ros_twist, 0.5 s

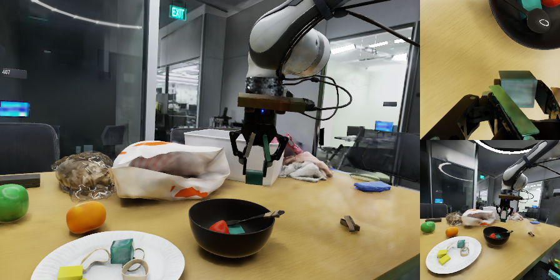R 403 -80 129, 0 4 -100, 83 56 3, 40. Camera 97 478 279, 62 -77 -13, -77 -63 6

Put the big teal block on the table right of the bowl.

twist: {linear: {x: -0.015, y: -0.089, z: -0.065}, angular: {x: 0.00, y: 0.00, z: 0.00}}
gripper: {position: 0.000}
